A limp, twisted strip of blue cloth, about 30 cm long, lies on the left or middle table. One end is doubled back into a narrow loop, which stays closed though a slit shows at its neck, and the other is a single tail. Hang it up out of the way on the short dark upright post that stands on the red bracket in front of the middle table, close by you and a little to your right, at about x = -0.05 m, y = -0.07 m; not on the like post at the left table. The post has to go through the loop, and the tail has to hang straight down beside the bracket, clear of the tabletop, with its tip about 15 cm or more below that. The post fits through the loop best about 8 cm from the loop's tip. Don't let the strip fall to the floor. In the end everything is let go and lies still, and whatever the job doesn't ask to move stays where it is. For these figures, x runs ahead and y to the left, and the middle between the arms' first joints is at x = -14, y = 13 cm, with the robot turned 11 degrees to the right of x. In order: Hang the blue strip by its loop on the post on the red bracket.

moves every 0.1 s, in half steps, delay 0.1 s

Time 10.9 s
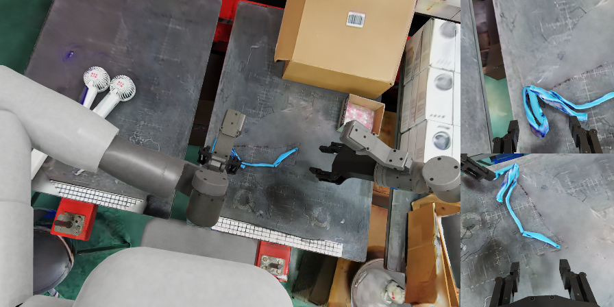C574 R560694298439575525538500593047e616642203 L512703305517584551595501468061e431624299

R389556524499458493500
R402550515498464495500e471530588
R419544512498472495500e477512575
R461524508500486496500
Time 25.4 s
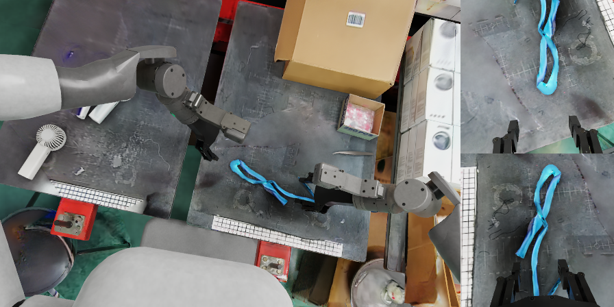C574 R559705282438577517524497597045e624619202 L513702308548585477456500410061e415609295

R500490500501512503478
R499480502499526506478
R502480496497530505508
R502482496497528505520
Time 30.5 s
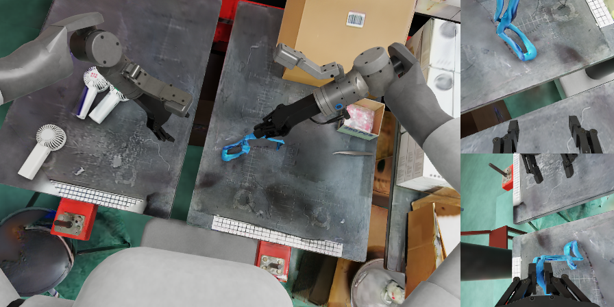C574 R529680308424560474517556581010e603605257 L487697317552581473454500411061e398609286

R539544461533500474492
R546548460535500474492
R550548460533498478492
R552546461531496482492
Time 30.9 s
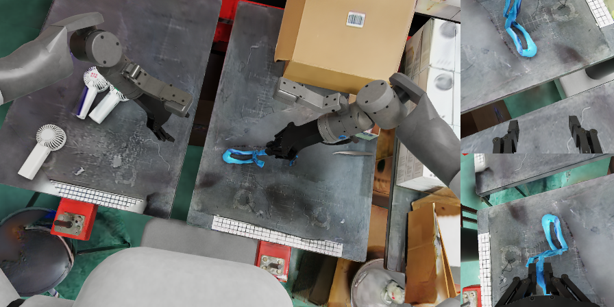C574 R538690301438578492526530592010e613601245 L487697317552581473454500411061e398609286

R554548462530496483492e543524421
R556548463529498485492e539534414
R542538469522500491492
R527528475515498492492
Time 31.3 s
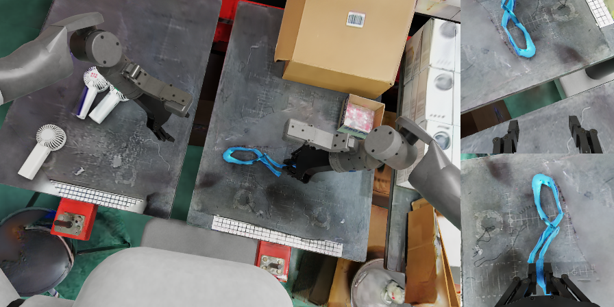C574 R551701294450586510526504597010e620604230 L487697317552581473454500411061e398609286

R512514488509498495540
R501504494503500499540e503510488
R498500499500500500532
R498500499499500502512
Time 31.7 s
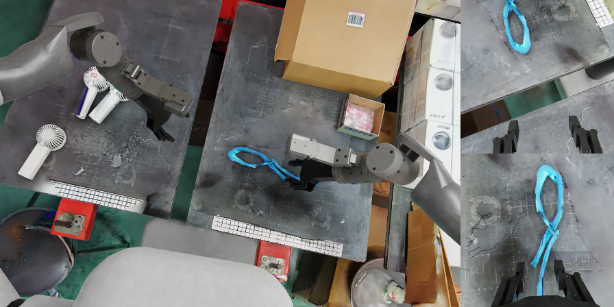C574 R552703293452587513525500597042e622606225 L487697317552581473454500411061e398609286

hold
hold
hold
hold
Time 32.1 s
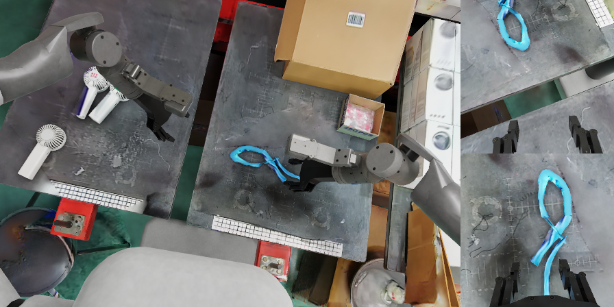C574 R552703292451586512525500597048e622606225 L487697317552581473454500411061e398609286

R489500499505510509500
R479502499507518517500
R474506490507522521500
R471506491509524522500
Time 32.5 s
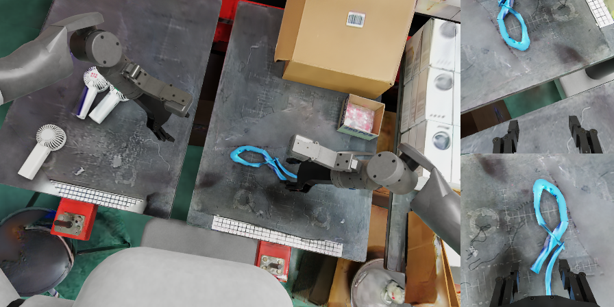C574 R549703293445580522535498593048e623608220 L487697317552581473454500411061e398609286

R470508488510526525500
R469508487508526524500
R474510485507524523500
R473508487507520521500
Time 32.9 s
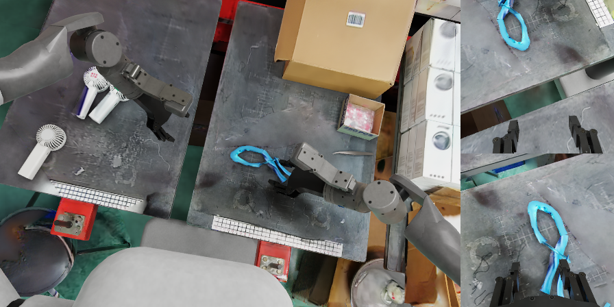C574 R543703293438567540552498585048e624612214 L487697317552581473454500411061e398609286

R486508489503512512500
R494506490e500510491
hold
hold
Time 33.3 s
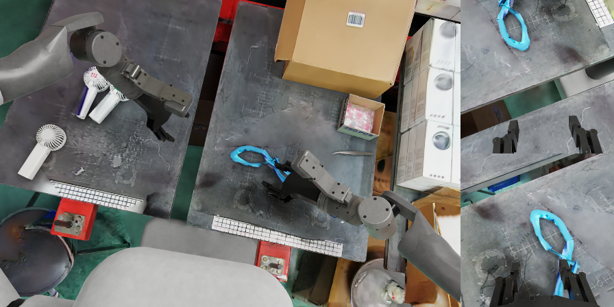C574 R541704291436563544557500582048e624613212 L487697317552581473454500411061e398609286

hold
hold
hold
hold
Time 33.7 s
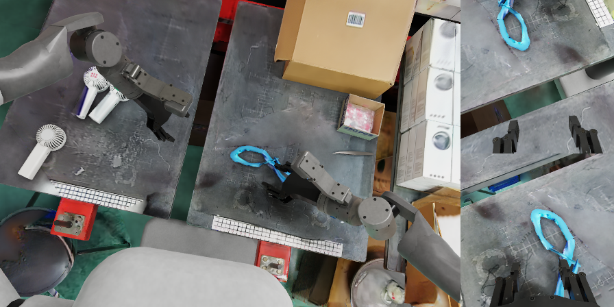C574 R541704291436563544557500582048e624613211 L487697317552581473454500411061e398609286

R523474493498496499500
R548448488498492499500
R579428483504490500500 L524506492500496500500
R595426468504486500500 L549510486501494503500
R608442455503488499500 L577516475500494504500
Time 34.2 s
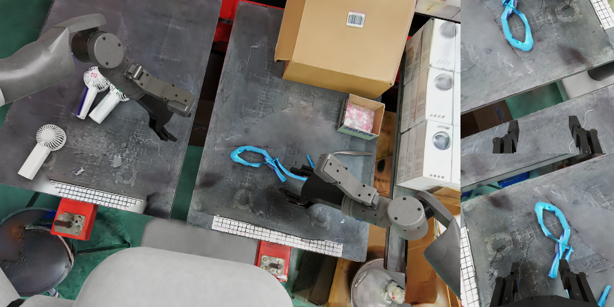C574 R554693284432564536548502588048e623612196 L491698317552581475457500410061e401610288

R611454449503488499500 L589520472501492503500
R613464441503488499500 L593522469501492503500
R612466438503488499500 L591522468500492504500
R611468436503488499500e484480464 L593520469500492504500e556538527
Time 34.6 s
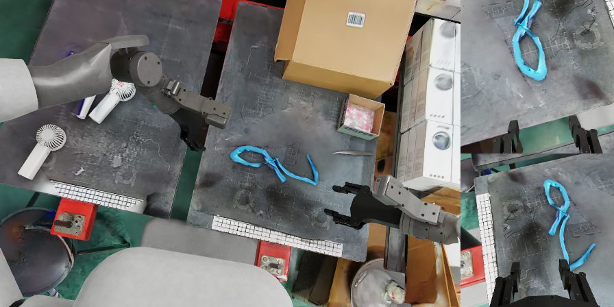C574 R573686273429564529539501592048e619611181 L507701313552583479463500407061e408612292

R613468437503488499500e491474478 L593520469500492504500e558544523
R598478439499488497500 L583518471501492503500
R583482451499492497500 L569516478501494503500
R544488477 L537510487
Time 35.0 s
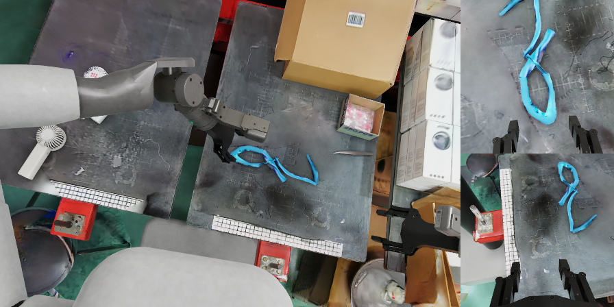C574 R593680260426564522529500596048e617609176 L524704308550585483468500405061e419618297

R516498494 L513504495
hold
hold
hold
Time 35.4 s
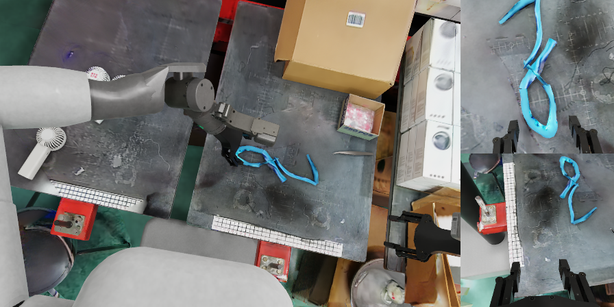C574 R597679258427564522529500596048e617608175 L527705307550585483469500405061e422619298

L501522503
L501542503500498500500
L499546497
L500540496
L501530498
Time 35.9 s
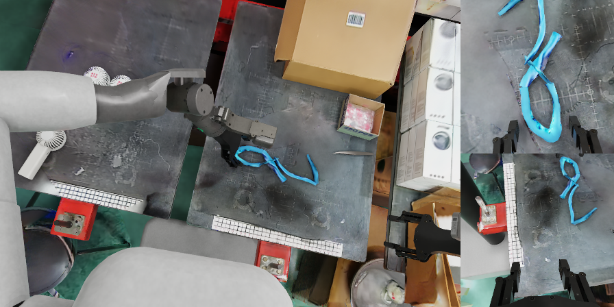C574 R597679258426564522529500596048e617608175 L527712308551585484470500405061e423622297

L498524499
L498516499500500500495
L499510497500500500495
L501506498500500500460
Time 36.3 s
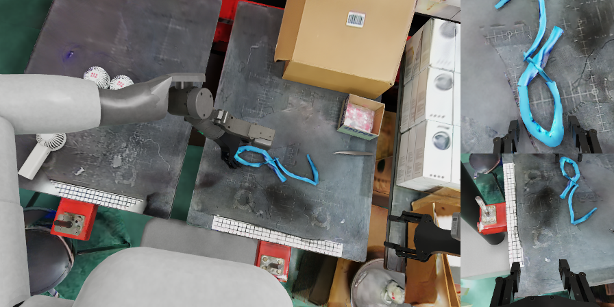C574 R597679258426564522529500596048e617608175 L527715308551585484470500405058e424624297

L501504498500500500460
L501504498500500500460
L496506498499500502471
L495506497499500502485
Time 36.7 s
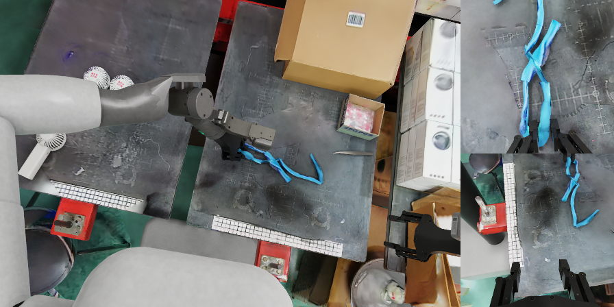C574 R597679258426564522529500596048e617608175 L527715308551584484470500404012e424624297

L498502499500500500492
L499500497500502500492
L501500498500502500492
hold
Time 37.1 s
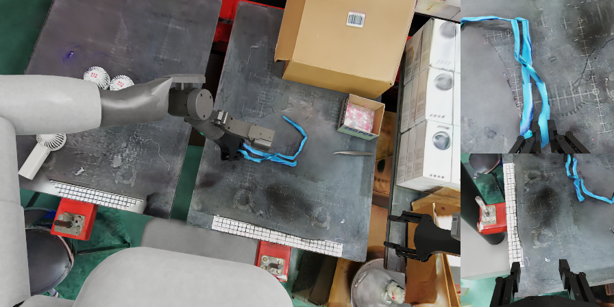C574 R597679258426564522529500596048e617608175 L527716308551585484470500405009e424624297

hold
hold
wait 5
L500500500500500500514
L500500500500500500512
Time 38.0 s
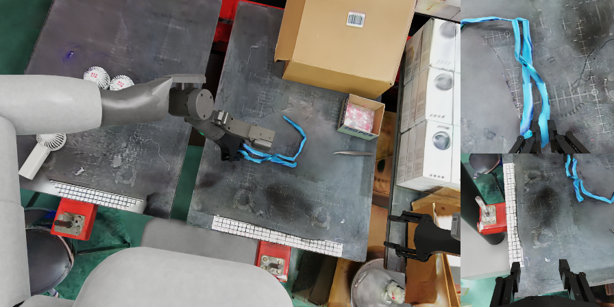C574 R597679258426564522529500596048e617608175 L527716307551585484470500405010e424624297

L499500502500500500509
hold
hold
hold
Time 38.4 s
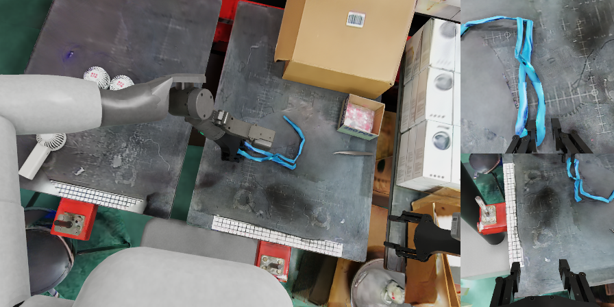C574 R597679258426564522529500596048e617608176 L527716307551585484469500405019e424624297

R483508521499500497500 L486474502500498500512
R466518543497500492500 L473444505500498500512
R446526561496500489500 L447432508500498496519
R439530571495502487500 L429438510499500493513
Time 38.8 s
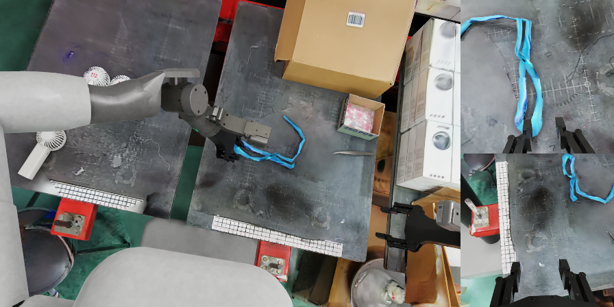C574 R593682264429567522530500595048e618609179 L523710308551585484470500404031e419621296

R435534575495500487500 L412450508499498493519
R432534576495500487500 L410454508499498493513e406488450
R433534574494500486500 L418460505499498493516e416496448
R434534572494498484500 L430462506497498492510
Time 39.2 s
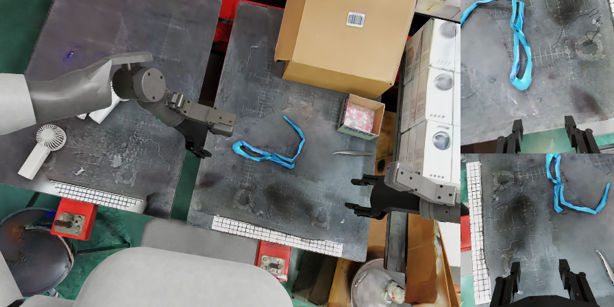C574 R581689280437575521533500595048e622610192 L505701310554583484471500404053e403616289

R432536572496498485500 L462476500498500495506
R429538568495498487500 L488488501
R426546557495496487500 L503496495
R426552553495494487500e489544592 L503496499
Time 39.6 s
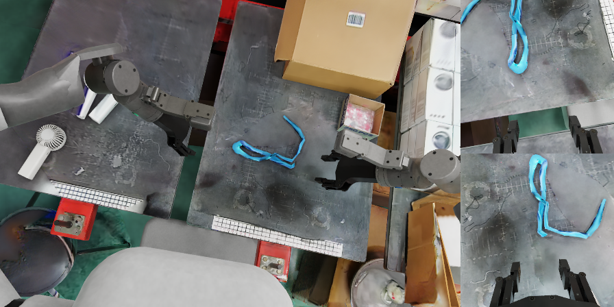C574 R567696295446582519533500595048e624613210 L498697311556581483472500404061e395615284

R435548542494494488500e484548579 L503496499
R441542534495496493500 L503496499
R470526517
R490508506
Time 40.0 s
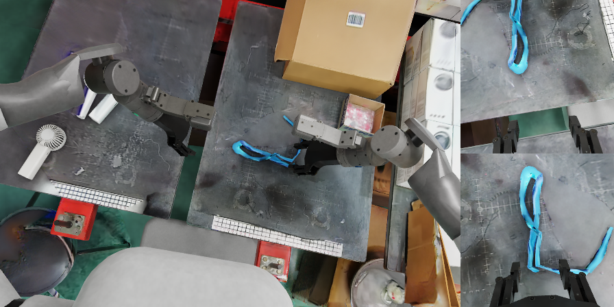C574 R554705303451586514529500596048e621620226 L498697310556581483472500404061e395615284

R504502500
hold
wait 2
R487516496500504500500
R470530492500506500500
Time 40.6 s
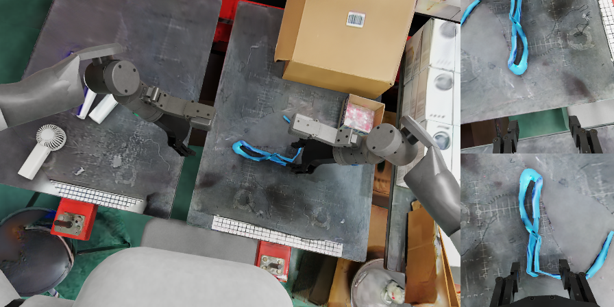C574 R554706304452586515530500595048e621621227 L498697310556581483472500404061e395615284

R472540489499502502492
R488544492499500502492
R502536496498500499493
R501528498
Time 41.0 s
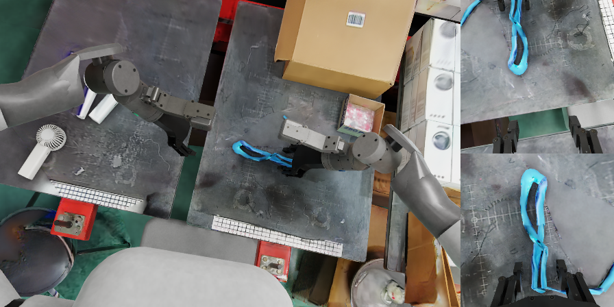C574 R551713303452586516532500595041e620623228 L498697310556581483472500404061e395615284

R497512501500500500460
R498506499500500500461
R500500500500500500474
R500500500500500500492
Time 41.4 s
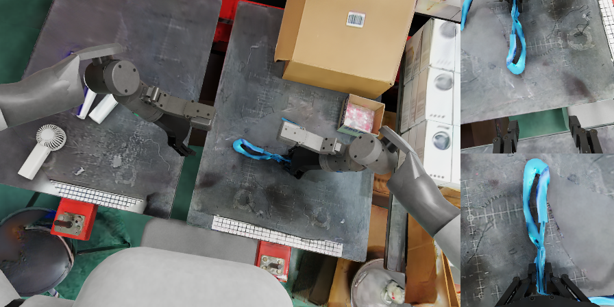C574 R551716303452586516532500595010e619624229 L498697310556581483472500404061e395615284

R500500500500500500492
R500500500500500500492
R494486504494498504492
R487472509488494506492
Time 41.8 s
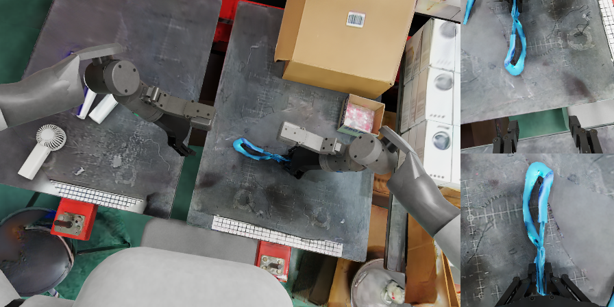C574 R551715302452586515531502595010e619624230 L498697310556581483472500404061e395615284

R481454522485492508492
R477444524481492511492
R475440528480492510492
R475442528480490510492e472502553
